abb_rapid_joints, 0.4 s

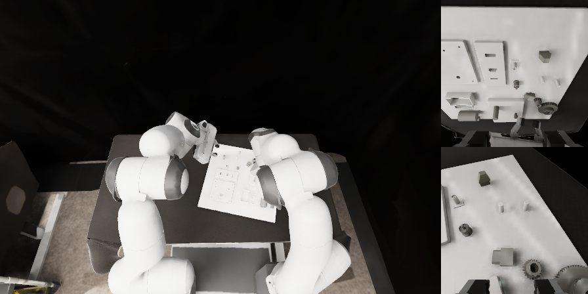R joints 28 29 -19 -128 88 152 -79, 547 -173 72, 30 39 -87, 81 -59 1, 33. L joints -2 27 -9 -113 -52 123 -5, 560 41 165, -16 -69 -70, 97 -23 0, 39. Camera -81 49 1200, 54 -2 -84, -3 -100 1
T_ROB_R: MoveAbsJ [27.7,28.6,-19.2,-127.7,88.2,152.4,-78.8], vmax, fine, tool0;
T_ROB_R: g_MoveTo 32.7;
T_ROB_L: MoveAbsJ [-1.7,26.9,-8.7,-113.2,-51.9,122.8,-5.2], vmax, fine, tool0;
T_ROB_L: g_MoveTo 38.6;

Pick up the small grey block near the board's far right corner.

T_ROB_R: MoveAbsJ [38.4,29.2,-24.6,-129.2,68.6,162.6,-36.3], vmax, fine, tool0;
T_ROB_R: g_MoveTo 32.4;
T_ROB_L: MoveAbsJ [-0.8,26.5,-7.9,-113.0,-50.5,121.4,-5.0], vmax, fine, tool0;
T_ROB_L: g_MoveTo 40.0;
